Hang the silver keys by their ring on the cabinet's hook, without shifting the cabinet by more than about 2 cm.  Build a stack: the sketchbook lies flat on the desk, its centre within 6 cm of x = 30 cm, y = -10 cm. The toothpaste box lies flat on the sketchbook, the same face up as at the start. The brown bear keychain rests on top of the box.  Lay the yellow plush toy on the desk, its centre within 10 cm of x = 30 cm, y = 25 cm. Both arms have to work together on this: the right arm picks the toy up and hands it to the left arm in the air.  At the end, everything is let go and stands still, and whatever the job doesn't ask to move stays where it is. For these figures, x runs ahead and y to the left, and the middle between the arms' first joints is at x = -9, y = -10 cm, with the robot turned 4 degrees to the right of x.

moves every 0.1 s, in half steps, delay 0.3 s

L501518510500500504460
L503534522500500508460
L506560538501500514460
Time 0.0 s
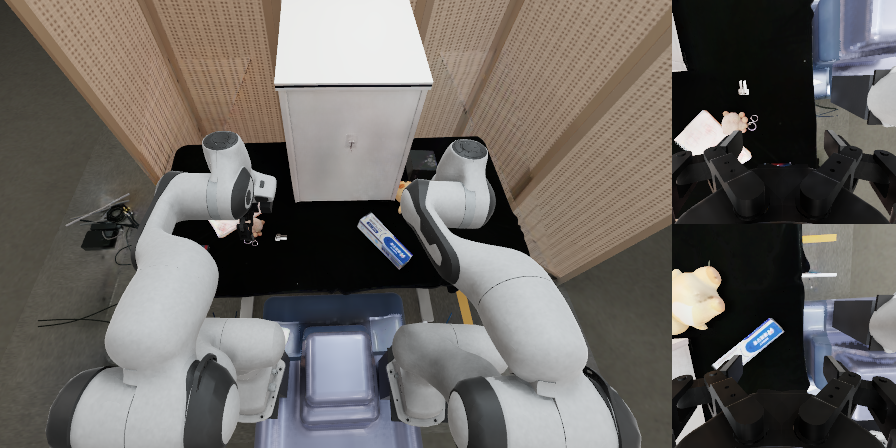C559 R569706373501600500497500400085e565620255 L444705376500600499497499400085e442620258

L507582549501498520461
L507590551499498522470
L505596550499496524479
L503596554499496524488
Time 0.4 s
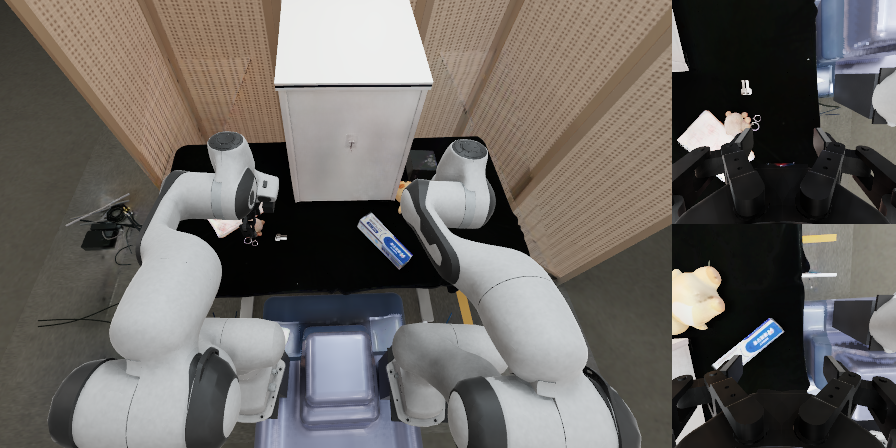C559 R569706373501600500497500400085e565620255 L445708378497600500496500400059e443619261

L501594554501496524500
L501594556501496522500
L502592560501496522500
L504590562501496522500
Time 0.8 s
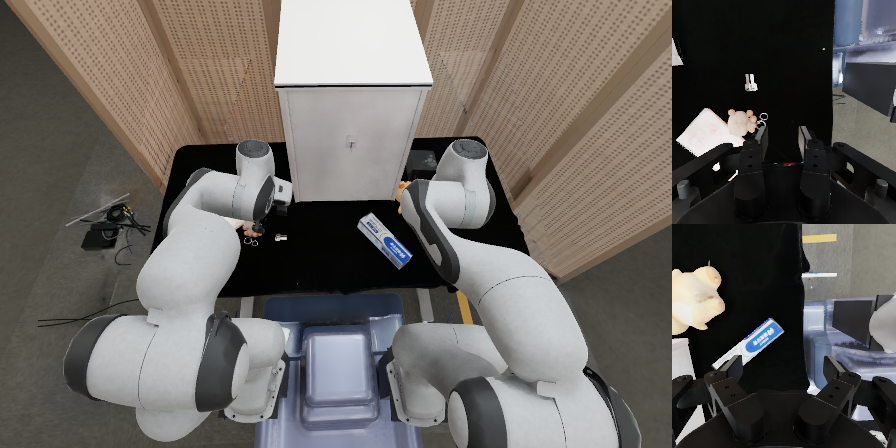C559 R569706373501600500497500400085e565620255 L447719384488599500496500400034e445615272

L506590566501496520500
L508592569501496520500
L510594567501496518500
L510598565501496516500
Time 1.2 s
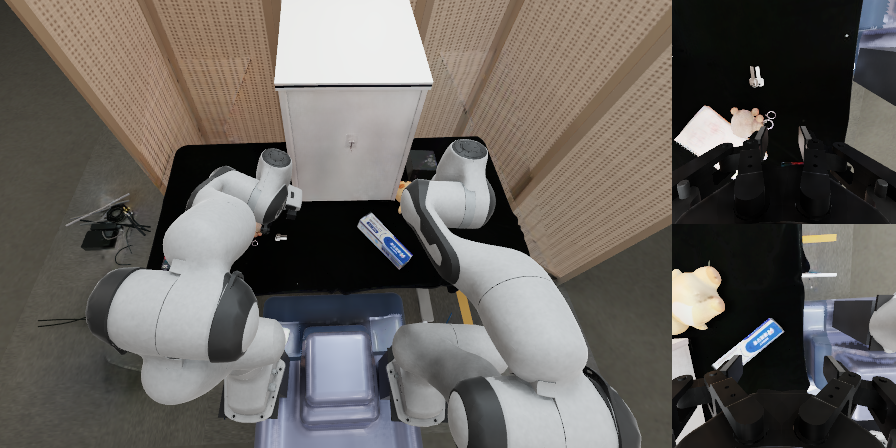C559 R569706373501600500497500400085e565620255 L447733392475597501497500400034e447613289

L512602561501496516500
L511602557501496514500
L509578545500496508500
L510572535
